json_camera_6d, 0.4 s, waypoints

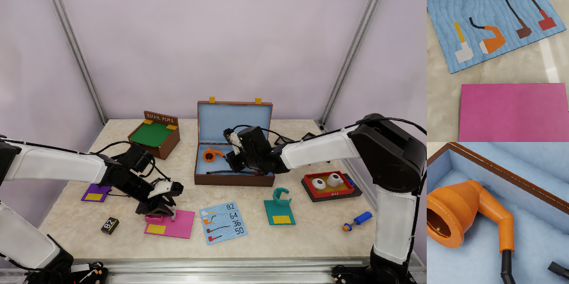R 66 56 784, -42 1 91, 83 -41 38, 30. L -132 206 648, 68 61 41, -12 64 -76, 26. Camera 638, 1 -76 -65
{"right": {"position": [0.066, 0.056, 0.784], "rotation": [-0.379, -0.911, -0.164, 0.826, -0.412, 0.384], "gripper": 0.030}, "left": {"position": [-0.132, 0.206, 0.648], "rotation": [0.724, -0.464, -0.511, -0.121, 0.644, -0.756], "gripper": 0.026}}

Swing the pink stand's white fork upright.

{"right": {"position": [0.066, 0.056, 0.785], "rotation": [-0.379, -0.911, -0.164, 0.826, -0.413, 0.384], "gripper": 0.031}, "left": {"position": [-0.135, 0.211, 0.650], "rotation": [0.739, -0.452, -0.500, -0.122, 0.641, -0.758], "gripper": 0.046}}
